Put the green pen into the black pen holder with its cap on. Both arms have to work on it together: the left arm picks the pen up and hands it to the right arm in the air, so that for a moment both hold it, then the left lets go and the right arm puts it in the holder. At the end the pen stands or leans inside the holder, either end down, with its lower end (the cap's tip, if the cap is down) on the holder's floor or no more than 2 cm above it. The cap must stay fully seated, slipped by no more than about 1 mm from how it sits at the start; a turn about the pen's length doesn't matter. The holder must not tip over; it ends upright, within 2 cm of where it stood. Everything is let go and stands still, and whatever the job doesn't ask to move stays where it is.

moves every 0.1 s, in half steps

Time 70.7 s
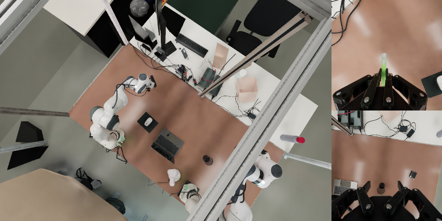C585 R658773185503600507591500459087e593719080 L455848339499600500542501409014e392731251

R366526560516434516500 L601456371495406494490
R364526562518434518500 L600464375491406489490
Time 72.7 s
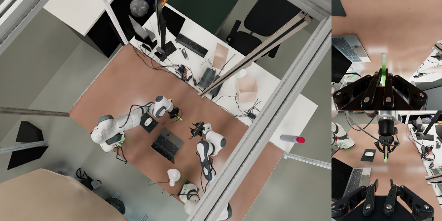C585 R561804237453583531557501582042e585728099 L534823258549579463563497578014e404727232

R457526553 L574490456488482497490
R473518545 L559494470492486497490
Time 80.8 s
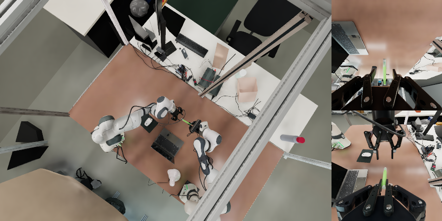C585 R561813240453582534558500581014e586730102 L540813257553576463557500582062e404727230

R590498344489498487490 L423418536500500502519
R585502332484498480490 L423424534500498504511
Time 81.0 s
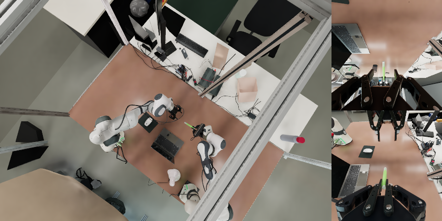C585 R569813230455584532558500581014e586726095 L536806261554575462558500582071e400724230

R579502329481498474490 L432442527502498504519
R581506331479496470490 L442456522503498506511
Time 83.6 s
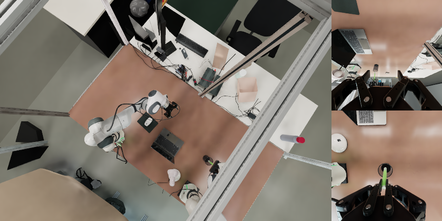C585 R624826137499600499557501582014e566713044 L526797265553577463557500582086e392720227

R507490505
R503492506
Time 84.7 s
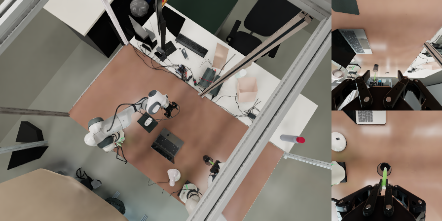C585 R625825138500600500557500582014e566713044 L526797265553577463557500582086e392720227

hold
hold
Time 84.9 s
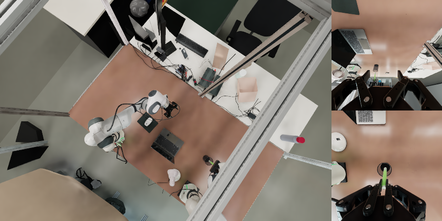C585 R625825138500600499557500582014e566713044 L526797265553577463557500582086e392720227

hold
hold
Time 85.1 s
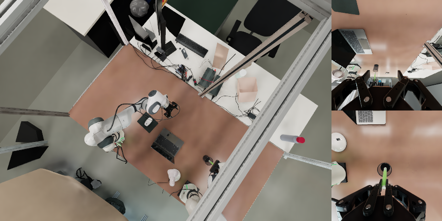C585 R625825138500600499557500582014e566713044 L526797265553577463557500582086e392720227

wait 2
R495512494
R489526487
R489556487
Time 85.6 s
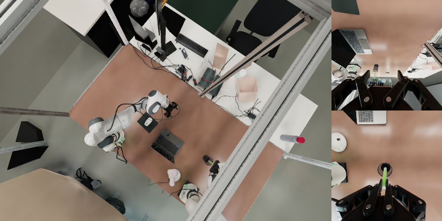C585 R624826137500600499557501582014e566713044 L526797265553577463557500582086e392720227

R489582489
R495602494
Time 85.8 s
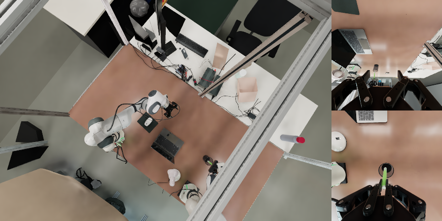C585 R623831136500600499557501582014e567713045 L526797265553577463557500582086e392720227

R498614500
R500612504
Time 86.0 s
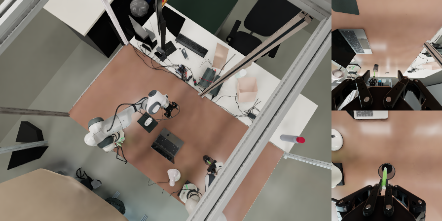C585 R623838135500600499557500582014e569713047 L526797265553577463557500582086e392720227

R503604508
R503588510
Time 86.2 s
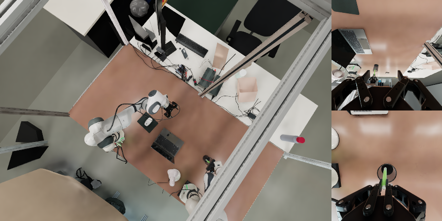C585 R623845135500600499557501582014e572713052 L526797265553577463557500582086e392720227

R503574510
R503558508
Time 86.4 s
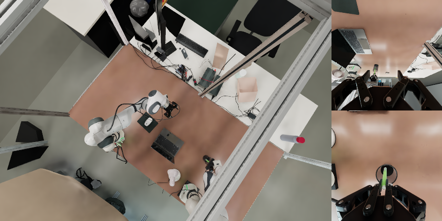C585 R623850135500600499557501582014e574713055 L526797265553577463557500582086e392720227

R503546506
R503534506
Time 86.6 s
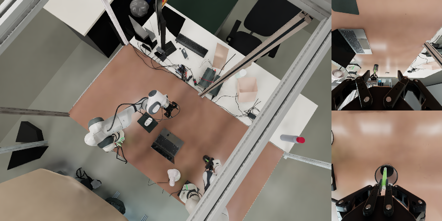C585 R623852136500600498557502582014e576713057 L526797265553577463557500582086e392720227

R502526504
R502520504
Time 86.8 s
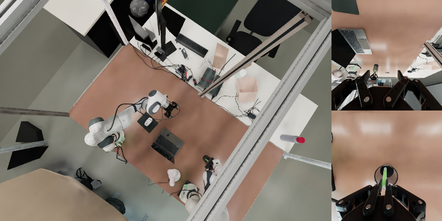C585 R623853136500600498557502582014e576713058 L526797265553577463557500582086e392720227

R502516504
R502516504
R502516504
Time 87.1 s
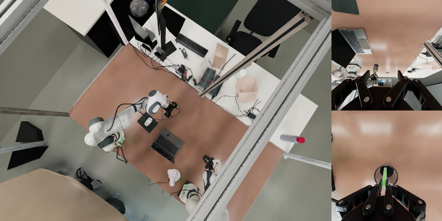C585 R623853136500600499557501582014e577713058 L526797265553577463557500582086e392720227

R502516502
R500514502
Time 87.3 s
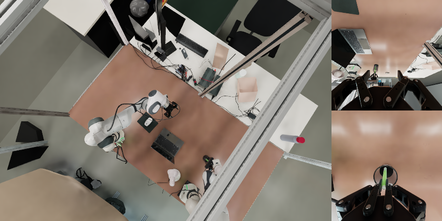C585 R623854136500600499557501582014e577713059 L526797265553577463557500582086e392720227

R500510500
R502506500
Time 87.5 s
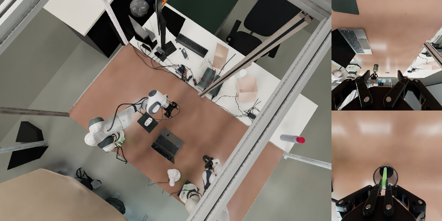C585 R623855136500600499557501582014e577713060 L526797265553577463557500582086e392720227

hold
hold
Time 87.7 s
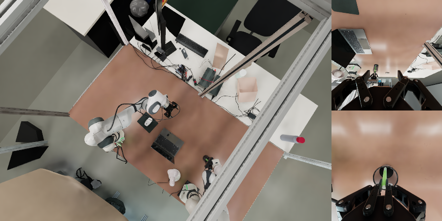C585 R623856136500600499557501582014e578713060 L526797265553577463557500582086e392720227

R504496500
R504496500
R502496500
R502496500
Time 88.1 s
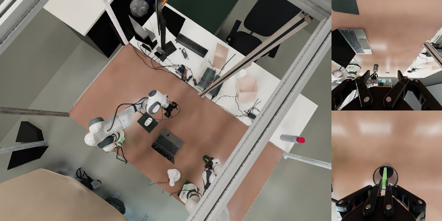C585 R623856136500600499557501582014e578713060 L526797265553577463557500582086e392720227

hold
hold
hold
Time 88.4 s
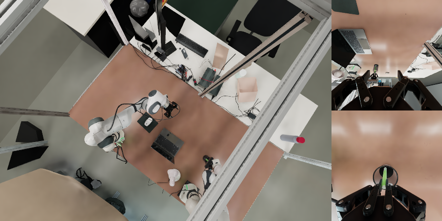C585 R623856136500600499557501582014e578713060 L526797265553577463557500582086e392720227

R500496500500500500514
R500496500500500500514
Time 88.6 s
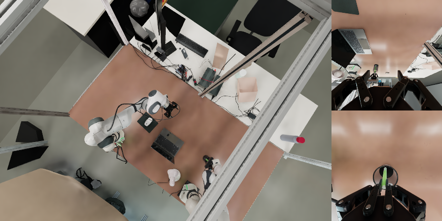C585 R623856136500600499557501582017e578713060 L526797265553577463557500582086e392720227

R500496500500500500514
R500496500500500500507
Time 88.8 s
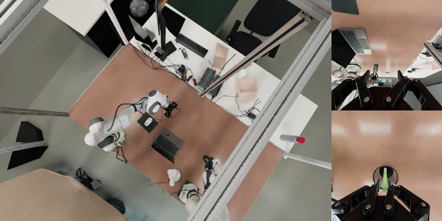C585 R623856136500600499557501582028e578713060 L526797265553577463557500582086e392720227

hold
hold
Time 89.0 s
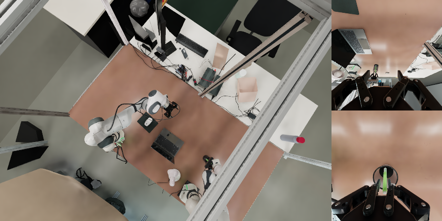C585 R623855136500600499557500582028e577713060 L526797265553577463557500582086e392720227

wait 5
R500486498
R500474498
R500448498
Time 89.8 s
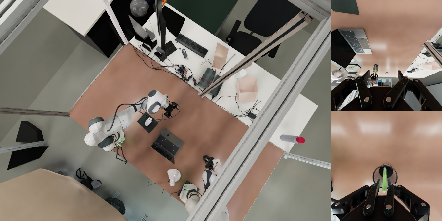C585 R623854136500600499557501582028e577713059 L526797265553577463557500582086e392720227

R498426498
R498398498
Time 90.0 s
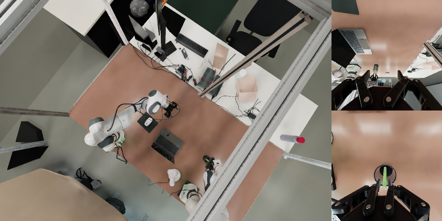C585 R624849136501600498557501582028e574713056 L526797265553577463557500582086e392720227

R496378498
R494378499502500502522
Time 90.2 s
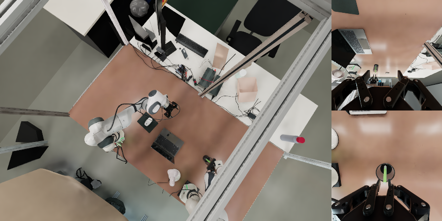C585 R624840136501600498557501582028e570713050 L526797265553577463557500582086e392720227

R492386499504500502522
R492416501504500504540
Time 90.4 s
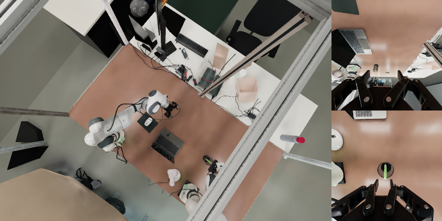C585 R624831136502600498558500582045e566713045 L526797265553577463557500582086e392720227

R490442501503500506540
R490472503503498506536
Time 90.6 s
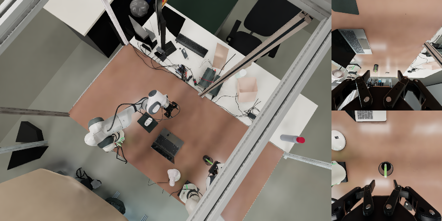C585 R624826135503600499558499582068e564714042 L526797265553577463557500582086e392720227

R493490507503498508524
R493502507503498508513
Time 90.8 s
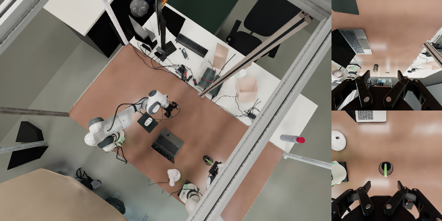C585 R624825135503600499558499582086e564714041 L526797265553577463557500582086e392720227

R493504507503498508500
R491504507503498508500
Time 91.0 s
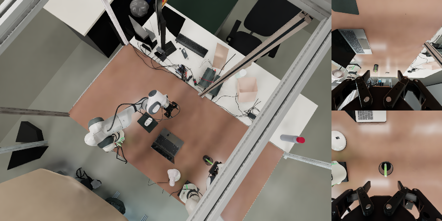C585 R624825135503600499558499581086e564714041 L526797265553577463557500582086e392720227

R491504507501498508500
R491504509501498508500
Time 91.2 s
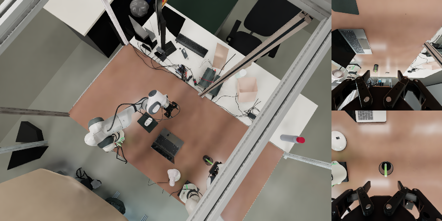C585 R624825135502600499558500581086e564714041 L526797265553577463557500582086e392720227

R491504509503498506500
R493504511
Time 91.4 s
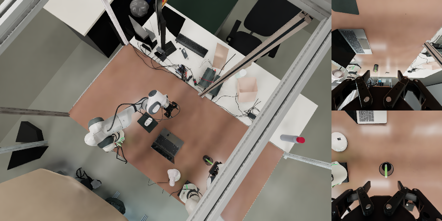C585 R623825135501600499558500582086e564714041 L526797265553577463557500582086e392720227

R497504508
R499504506
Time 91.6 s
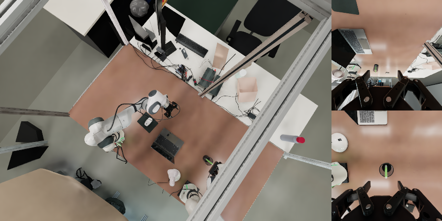C585 R623825135500600500557500582086e565714041 L526797265553576463557500582086e392720227

R503504506
R502504504
R502504504
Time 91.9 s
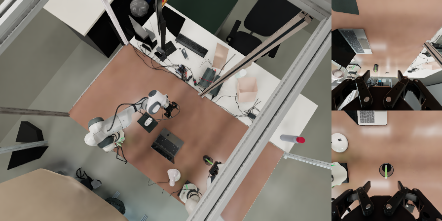C585 R623825136500600500557500582086e565714041 L526797265553576463557500582086e392720227

R502502504
R502502504
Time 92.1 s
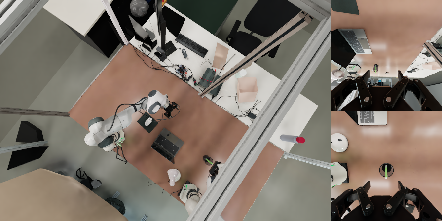C585 R623825136500600500557500582086e565714041 L526797265553576463557500582086e392720227

R502500504
hold
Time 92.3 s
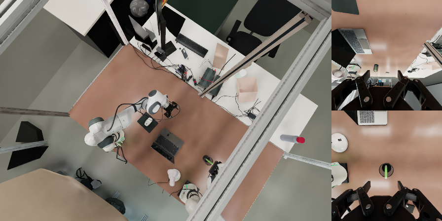C585 R623825136500600500557500582086e565714041 L526797265553576463557500582086e392720227

hold
hold
